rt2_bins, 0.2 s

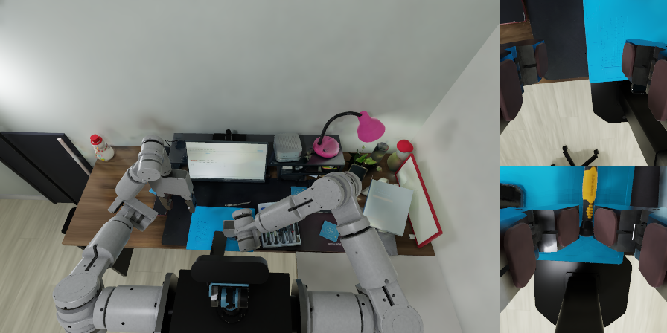R 372 -1 36, 18 1 -98, 1 -100 -1, 18. L 440 271 207, 0 0 -100, -13 -99 0, 93. Camera -104 -39 1334, 57 1 -82, 3 -100 1

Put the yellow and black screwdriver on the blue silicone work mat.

0 128 130 126 128 128 128 211 128 128 128 128 128 128 12
